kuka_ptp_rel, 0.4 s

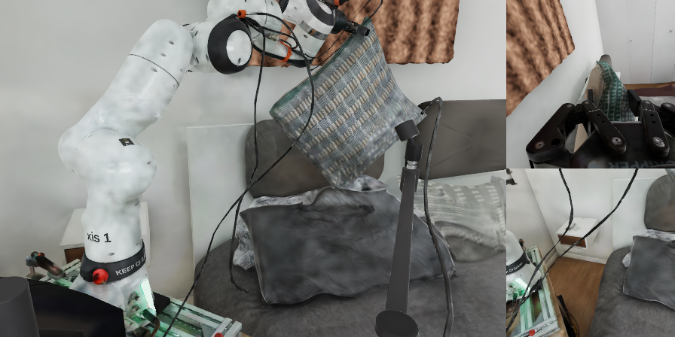R joints -17 37 -2 -55 -54 166 -110, 891 -278 871, 85 -49 -19, -53 -82 -22, 53. Camera -457 -546 830, 84 43 -33, 45 -89 0

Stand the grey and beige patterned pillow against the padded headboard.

PTP_REL {A1 9.51, A2 -8.61, A3 -12.97, A4 -12.11, A5 -20.24, A6 5.09, A7 24.37}
GRIP(14.2)
